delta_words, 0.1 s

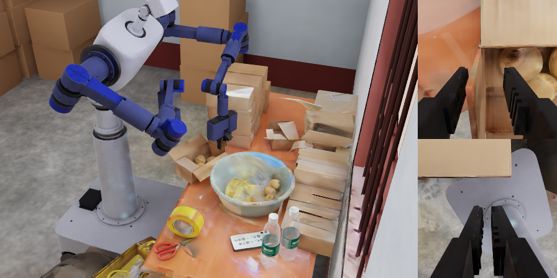R -189 1168 1683, 0 100 0, -71 0 -70, 6. L 58 1192 1696, 0 100 0, -73 0 -69, 25. Camera 1293, 0 56 83, 100 0 0

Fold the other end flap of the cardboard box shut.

R right 0 close 1 L left 3 up 6 near 3 tipaway 0 open 5
